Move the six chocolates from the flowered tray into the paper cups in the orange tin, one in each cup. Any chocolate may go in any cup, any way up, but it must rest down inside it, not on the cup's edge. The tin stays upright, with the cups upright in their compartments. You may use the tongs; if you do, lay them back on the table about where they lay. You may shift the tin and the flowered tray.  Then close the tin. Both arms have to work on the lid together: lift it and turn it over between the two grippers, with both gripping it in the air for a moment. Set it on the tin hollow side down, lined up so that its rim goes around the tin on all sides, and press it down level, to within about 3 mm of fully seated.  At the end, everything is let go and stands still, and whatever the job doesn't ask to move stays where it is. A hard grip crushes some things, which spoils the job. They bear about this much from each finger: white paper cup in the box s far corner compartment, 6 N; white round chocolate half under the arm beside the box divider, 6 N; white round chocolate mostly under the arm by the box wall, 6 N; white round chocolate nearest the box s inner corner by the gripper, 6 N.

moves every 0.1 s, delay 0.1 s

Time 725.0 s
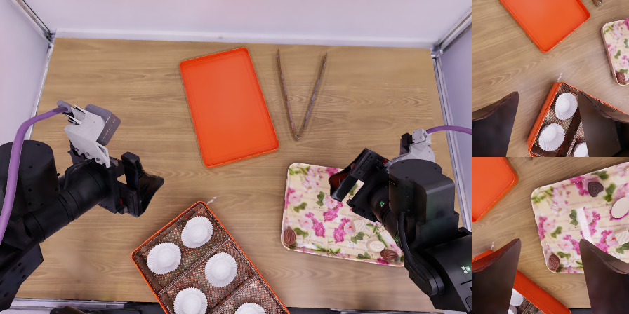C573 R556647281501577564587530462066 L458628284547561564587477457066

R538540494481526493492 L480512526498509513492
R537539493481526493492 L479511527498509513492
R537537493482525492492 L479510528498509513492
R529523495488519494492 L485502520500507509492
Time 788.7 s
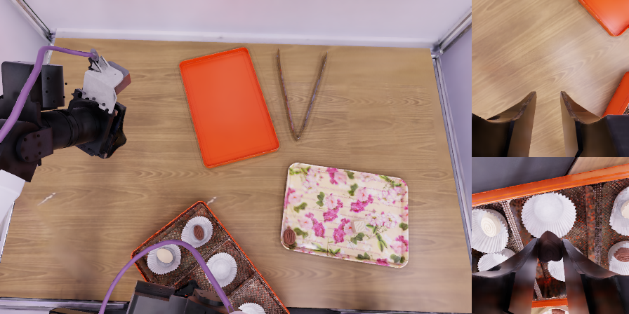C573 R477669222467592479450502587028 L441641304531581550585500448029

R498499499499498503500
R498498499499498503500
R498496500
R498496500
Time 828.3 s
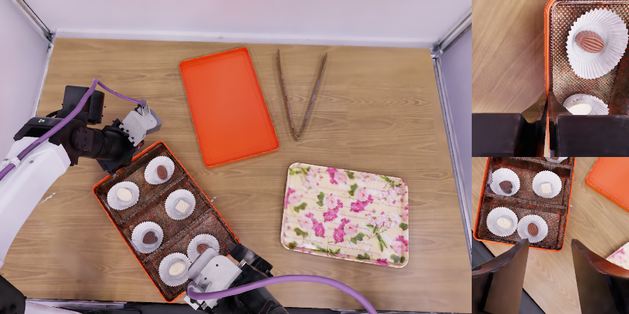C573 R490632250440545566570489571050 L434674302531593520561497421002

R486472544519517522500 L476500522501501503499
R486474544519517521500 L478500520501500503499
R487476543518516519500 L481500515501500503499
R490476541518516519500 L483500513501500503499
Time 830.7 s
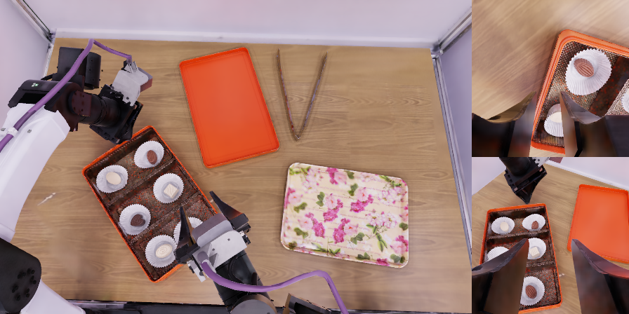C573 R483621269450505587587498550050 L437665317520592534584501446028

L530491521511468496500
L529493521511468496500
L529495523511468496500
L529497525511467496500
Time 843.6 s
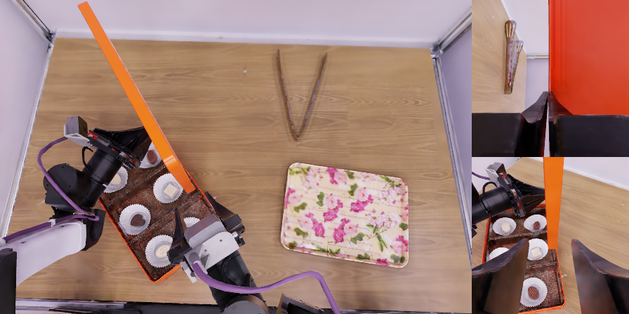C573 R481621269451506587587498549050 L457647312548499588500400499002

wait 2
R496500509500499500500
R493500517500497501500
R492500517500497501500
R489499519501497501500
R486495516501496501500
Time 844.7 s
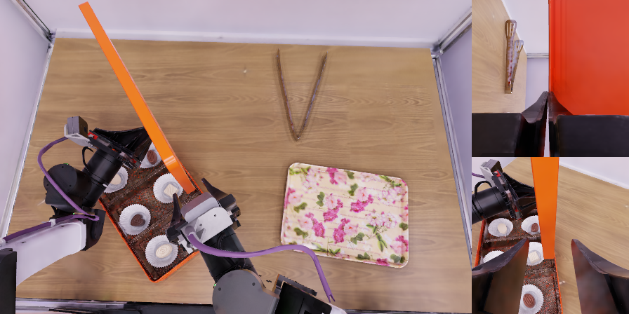C573 R479624276449507585586498552050 L457647312548499588500400500002

R489489513
R491489510
R491489509
R491489510
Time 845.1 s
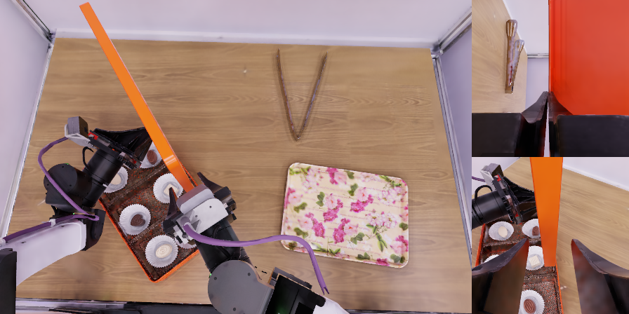C573 R478625278448507585585498552050 L457647312548500588500400500002

R491489509502499502474
R493489508502500501474
R494489506502500501481
R494489505
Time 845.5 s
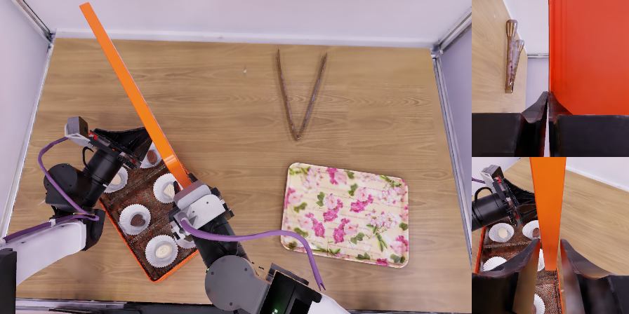C573 R477624279448507585585499552024 L457647312548500588500400500002

R495490505
R495491504
R496492504
R498494502501499500495
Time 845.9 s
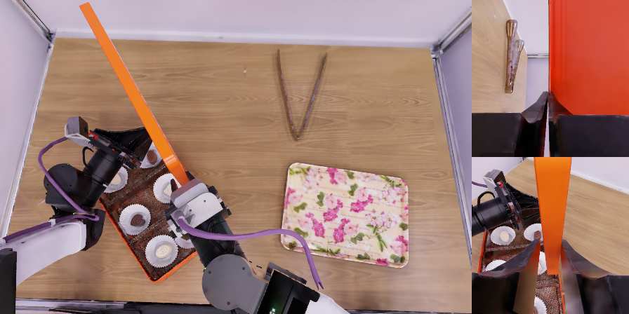C573 R475622280448505585585499552024 L457647312548500588500400500002

R500498502500500500495
hold
hold
hold
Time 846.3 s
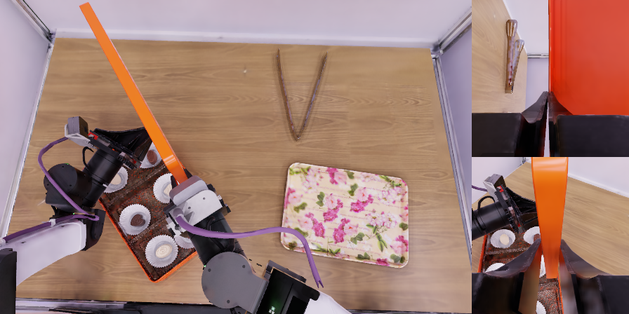C573 R475622280448505585586499552020 L457647312548500588500400500002

hold
R499501499500499500481
R500501499500499500481
R499501499500499500484
R499501499500499500484
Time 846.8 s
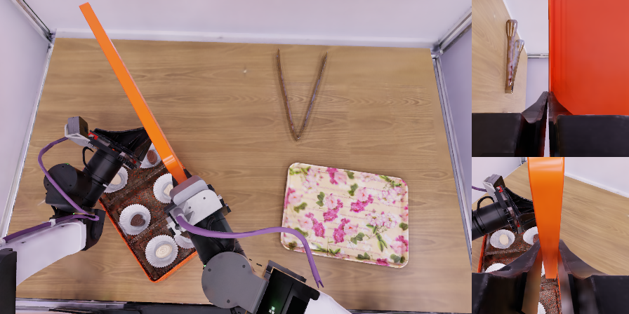C573 R476622280448505586586499552017 L457647312548500588500400500002

R500501499500499500484
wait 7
L500499500500500500529
L500499500500500500529
L500500500500500500525
R500498499
R500495500
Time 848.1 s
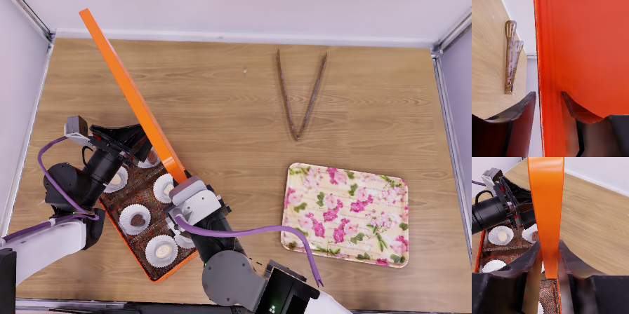C573 R476623280448506585585497553017 L457647312548499588500400499030

R500495500
R500495500
R500495500 L488501492
R500495500 L475501485
R500495501 L467498479498501508500
R501495501 L464496473497502515500
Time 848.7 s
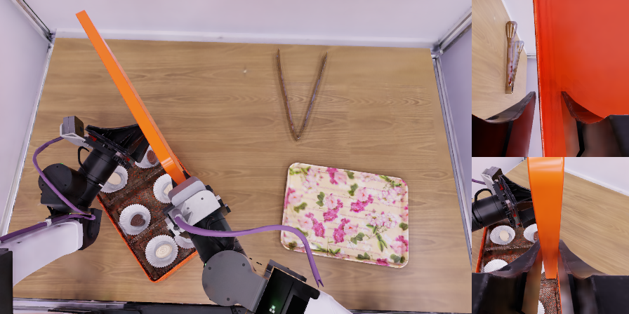C573 R475623280446506584584498554017 L451646311547500588500400499030

R502495502 L472494471496505522500
R501495501 L477504470492507526500
R500502497505501495490 L480518473487507528500
R499508491509500488490 L479522476485506529500
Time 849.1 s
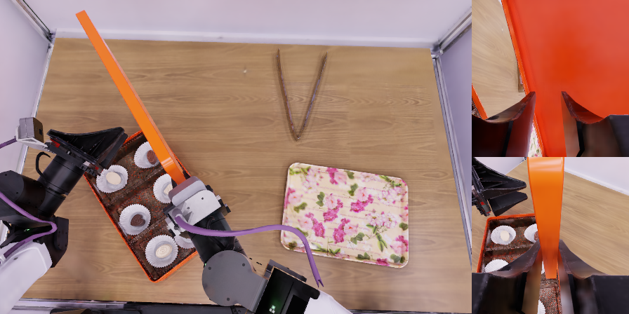C573 R475623280447506584584498554017 L442637304548506588523403494030

R499514488513500482490 L478523474484506529500
R498522484515499476490 L477522472484506529500
R498525486516500474490 L477522470485506528500
R499526488517501473490 L477522468485506528500
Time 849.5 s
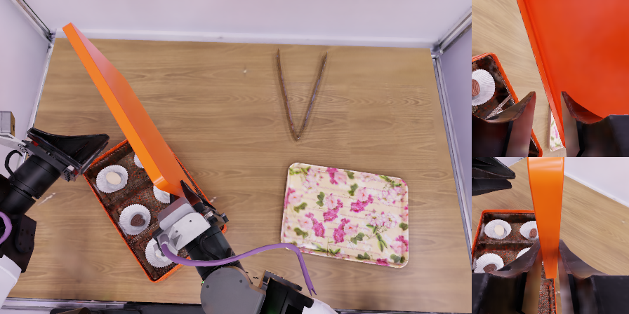C573 R474626275444504583581480555017 L434637300545525586551414499030

R500526489518501472490 L477521466485506528500
R501525488518501472490 L476518467486505529500
R501523488518500473490 L474517467487504529500
R501522488518500473490 L472517467488503530500
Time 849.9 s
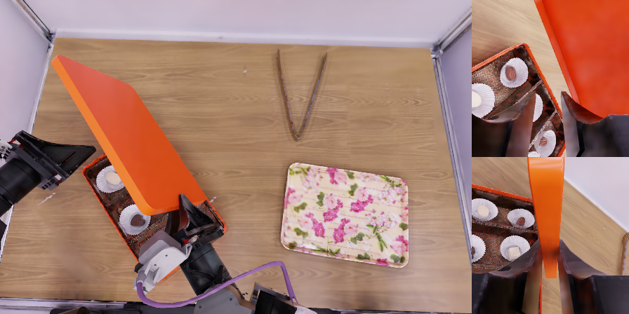C573 R473633270443504582572453552017 L427637294540542581572431500030

R501522487518500473490 L470517467488503530500
R500523487518500473490 L470515467488503530500
R500524486518500473490 L469513468489503530500
R500524487518500473490 L469512468489503530500
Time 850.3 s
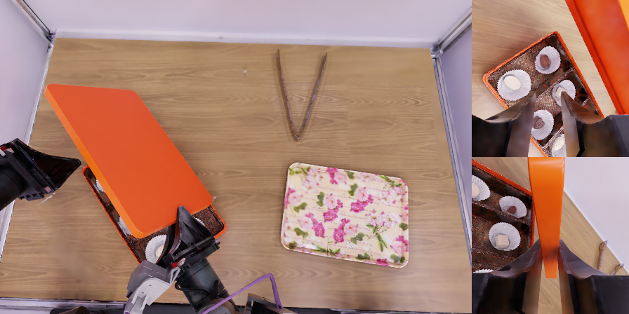C573 R472639265441503581558431544017 L420638288529556577589454500030

R501523487518501473490 L468512468489502530500
R501522486518501473490 L467511468489502530500
R502522486518500473490 L466510468490502530500
R502523486518500472490 L466509468490502531500
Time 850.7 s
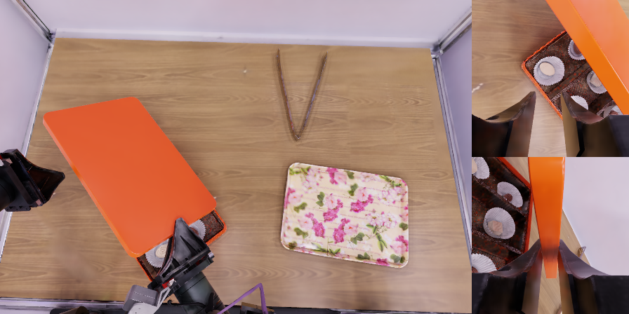C573 R471645261440503580540414533017 L412639282515566573598480498030

R502523486518500472490 L474508474491501522500
R501523486518500472490 L483507480492499514500
R502517490514501479490 L490507486493499507500
R503516491513501480490 L494506488494498504500
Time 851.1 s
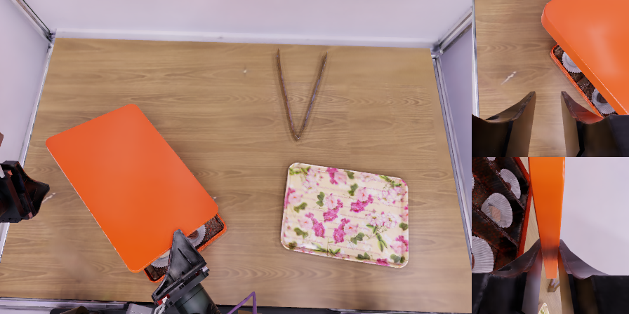C573 R470651256439504579519404520017 L406640278504570571600498497030

R504515492512501482490 L496505489495498502500
R504516492512501482490 L497505490495498501500
R503516493509501484490 L498504491496498500500
R503515494508501485490 L499502494
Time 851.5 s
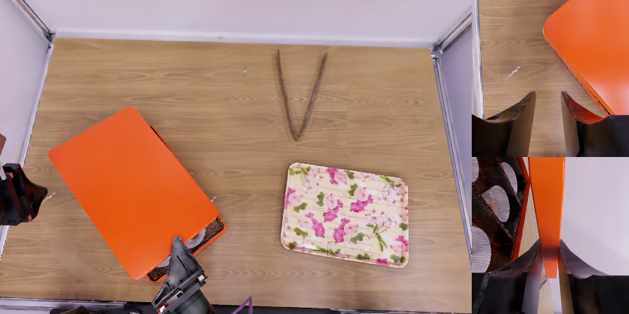C573 R470654254439504579507401510017 L406641277502573568600500497030

R504513495507501487490 L499500496
R504514494507501487490
R503516493507500486490
R503518493507500485490
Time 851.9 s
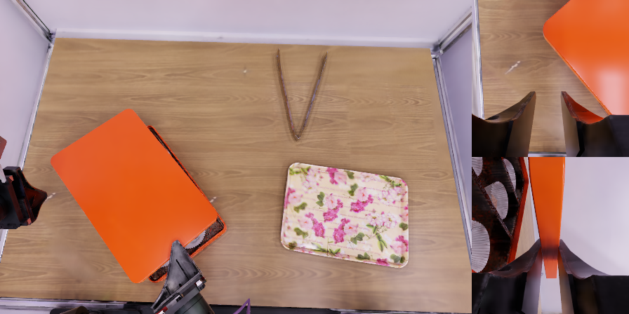C573 R469655252438503579501400505017 L405641275501574567600500498030

R503516495506501487490
R504513497505501489490
R504511498503501491490
R504509499503501493490
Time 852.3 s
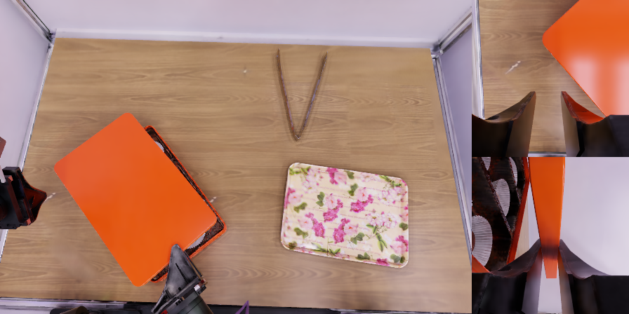C573 R469656251438504578495400501017 L405641275501574567600500498030

R504509499502501494490
R504509499502501494490
R504510499501501494490
R503507499501501496490
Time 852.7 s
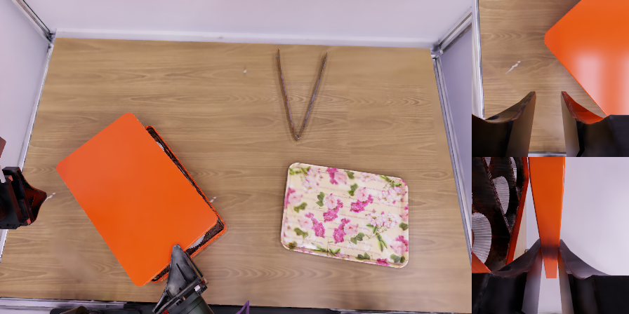C573 R470657251439505579491400499017 L405641275501574567600500498030

R501504500
R500502500
hold
hold
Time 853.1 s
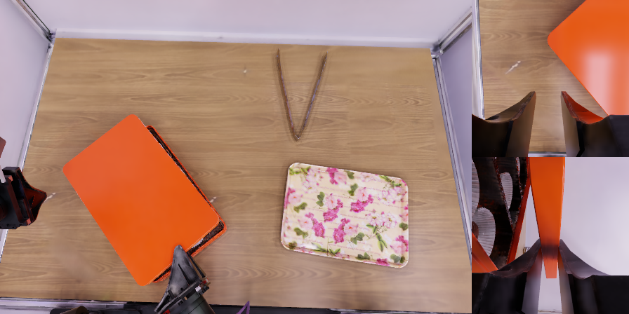C573 R470659251439506579489401499017 L405641275501574567600500498030

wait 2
R498503500500501498490
R496508500500502496490
R496513500500501495490
R495516501499501495490
R495513501499501497490
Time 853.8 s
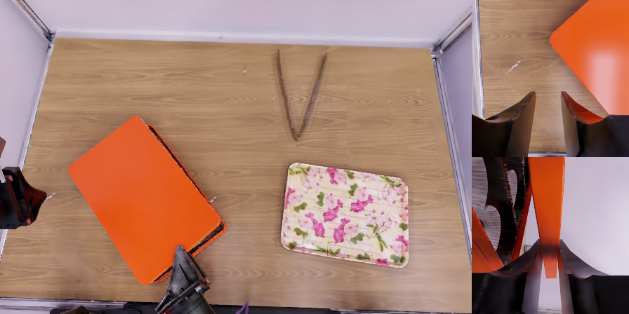C573 R471662251440508580485401499017 L405641275501574567600500498030

R495510501
R495506501
R495503501500502501490
R496500501
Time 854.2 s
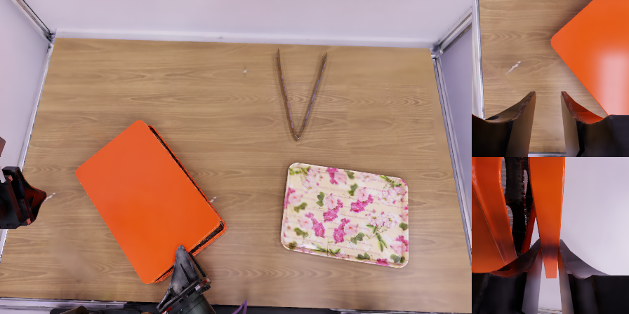C573 R470666251441510580483402499017 L405641275501574568600500498030

R496500501500503501490
R498499501500503501490
R498499501500503501490
R498499502500503501490
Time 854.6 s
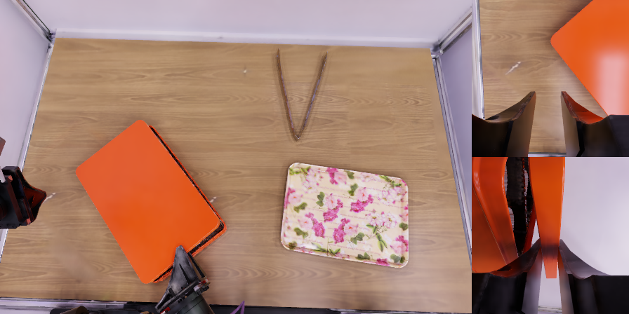C573 R470666251442509581483401499017 L405641276501574568600500498030

R498499502500503501490
R499499501
R500500501499502500490
hold
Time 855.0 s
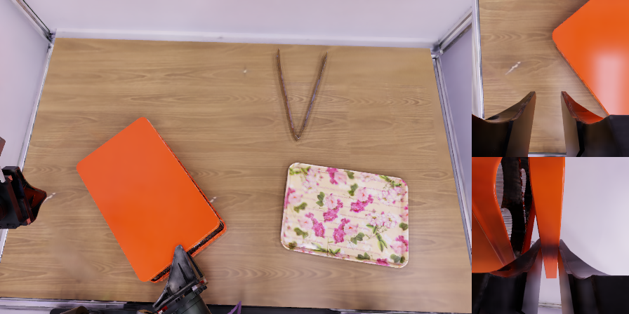C573 R470665251444508583484401499017 L405641276501574568600500498030

R501501500499502500490
R503500500
R504501500500503500490
R506501501499503501490
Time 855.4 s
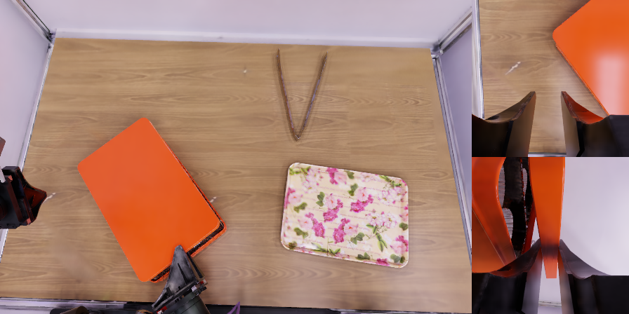C573 R470666251445509583484401500017 L405641276501574568600500498030

R507500501498503502490
R509501502497503503490
R510501502496503504490
R511501501495503504490
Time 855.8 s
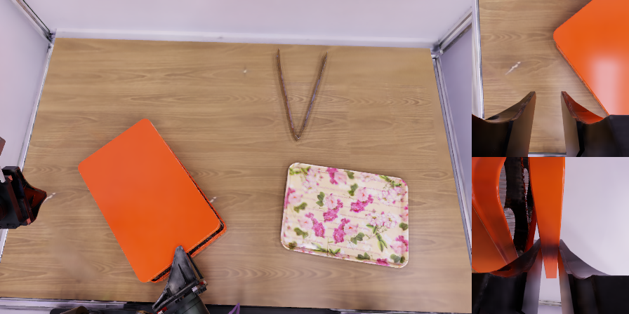C573 R470666251445509583487401502017 L405641276501574568600500498030

R512501500495503504490
R513500500495503504490
R514500500496502503490
R514500500498502502490
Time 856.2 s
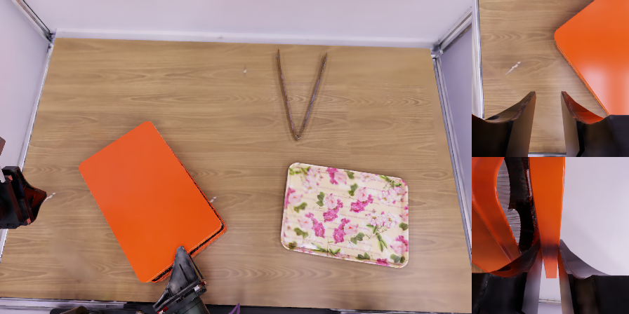C573 R470667250445510583492401507017 L405641276501574568600500498030

R513500500
R511500501
R510499501
R510499501
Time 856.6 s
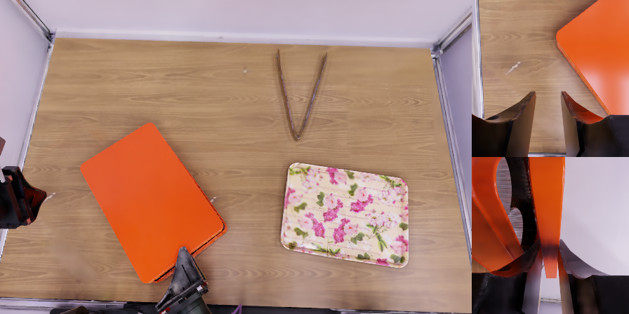C573 R471667250445510583493401508017 L405641276501574568600500498030

R510499501
R510499501
R509499501
R507498501
R504498501
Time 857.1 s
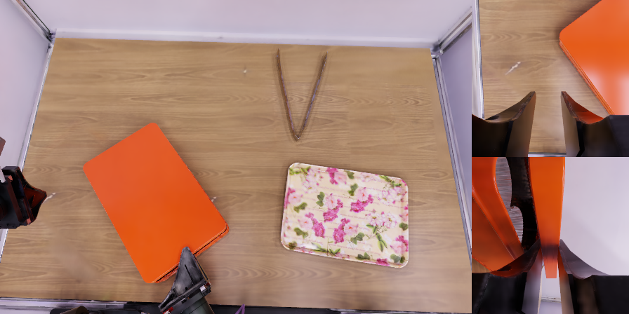C573 R473668250446510584493401508017 L405641276501574568600500498030

R502499501
hold
hold
hold
